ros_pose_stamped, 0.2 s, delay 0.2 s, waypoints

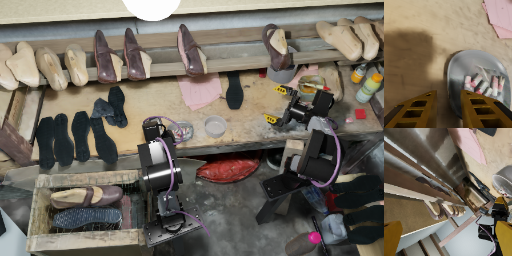R 264 -257 175, 80 57 -20, -50 45 -74, 92. L 346 148 34, 64 -38 -67, -13 -91 39, 20. Camera -264 261 1104, 49 -18 -86, -35 -94 0
right_pose: {position: {x: 0.2642, y: -0.2567, z: 0.1752}, orientation: {x: -0.518, y: 0.574, z: -0.072, w: 0.630}}
right_gripper: {position: 0.0921}
left_pose: {position: {x: 0.3462, y: 0.1475, z: 0.0337}, orientation: {x: 0.913, y: 0.012, z: 0.350, w: 0.211}}
left_gripper: {position: 0.0204}

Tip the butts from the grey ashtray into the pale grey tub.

right_pose: {position: {x: 0.2644, y: -0.2574, z: 0.1752}, orientation: {x: -0.516, y: 0.575, z: -0.074, w: 0.630}}
right_gripper: {position: 0.0930}
left_pose: {position: {x: 0.3629, y: 0.1397, z: 0.0166}, orientation: {x: 0.912, y: 0.031, z: 0.355, w: 0.203}}
